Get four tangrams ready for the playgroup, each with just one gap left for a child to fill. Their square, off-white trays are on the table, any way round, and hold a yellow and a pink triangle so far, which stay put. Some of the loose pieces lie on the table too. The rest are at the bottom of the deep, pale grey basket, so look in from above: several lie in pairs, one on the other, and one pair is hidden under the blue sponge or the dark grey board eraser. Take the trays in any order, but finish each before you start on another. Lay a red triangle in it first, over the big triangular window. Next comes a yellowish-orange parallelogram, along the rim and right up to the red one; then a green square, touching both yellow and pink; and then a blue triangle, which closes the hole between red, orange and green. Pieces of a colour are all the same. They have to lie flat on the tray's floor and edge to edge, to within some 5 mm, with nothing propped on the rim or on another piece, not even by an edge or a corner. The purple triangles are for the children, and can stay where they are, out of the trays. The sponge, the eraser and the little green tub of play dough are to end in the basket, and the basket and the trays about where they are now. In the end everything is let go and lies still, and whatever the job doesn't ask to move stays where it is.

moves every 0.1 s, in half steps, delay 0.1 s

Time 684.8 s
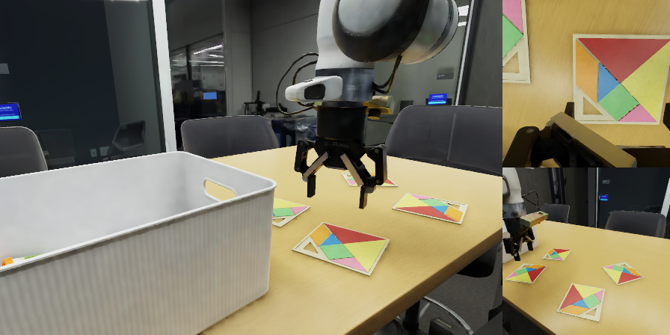C515 R536553371500600500581500442088e608422305

done
